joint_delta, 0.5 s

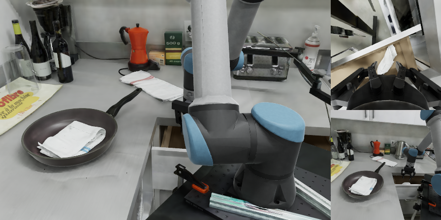R joints -230 -54 110 33 -270 33, 343 -200 -7, 1 -2 -100, 99 13 1, 57. Camera -146 604 613, 53 -69 -49, -79 -61 0

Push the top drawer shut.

R544449574427515495443
